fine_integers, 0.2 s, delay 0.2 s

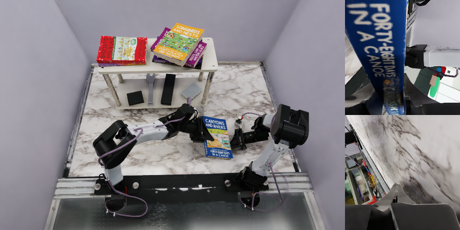R 173 -247 14, 3 87 -50, -4 -50 -87, 0. L 178 -133 134, -3 -89 -45, 3 -45 89, 23. Camera -146 52 945, 49 -2 -87, -3 -100 0
17305,-24659,1405,-20900,571,-84,0,17797,-13255,13400,20409,93,-438,2293

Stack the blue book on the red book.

17462,-24830,1257,-20998,473,-174,0,17784,-13563,15994,19644,-238,-389,0
